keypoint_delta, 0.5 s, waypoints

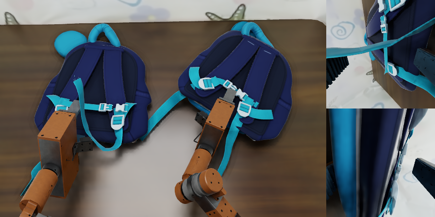R 158 897 362, 39 44 81, 18 -90 40, 88. L -195 821 294, 14 57 81, -8 82 -56, 88. Camera 957, 0 93 37, 100 0 0

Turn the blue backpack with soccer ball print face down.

R490470479485526469500534498 L501506498499500499499500500
